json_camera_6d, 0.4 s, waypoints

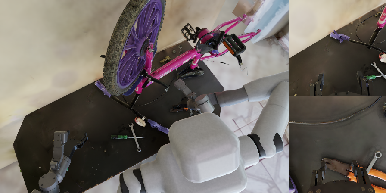R 189 36 1193, -31 0 95, 78 -58 26, 56. L -302 165 940, 11 -58 81, 99 9 -7, 72. Camera 1221, -3 -31 -95
{"right": {"position": [0.189, 0.036, 1.193], "rotation": [-0.546, -0.818, -0.179, 0.776, -0.575, 0.258], "gripper": 0.056}, "left": {"position": [-0.302, 0.165, 0.940], "rotation": [0.034, -0.807, -0.589, 0.993, 0.092, -0.068], "gripper": 0.072}}

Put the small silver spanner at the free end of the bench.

{"right": {"position": [0.238, -0.008, 1.210], "rotation": [-0.209, -0.973, -0.102, 0.973, -0.217, 0.074], "gripper": 0.056}, "left": {"position": [-0.302, 0.165, 0.940], "rotation": [0.034, -0.807, -0.589, 0.993, 0.092, -0.068], "gripper": 0.072}}
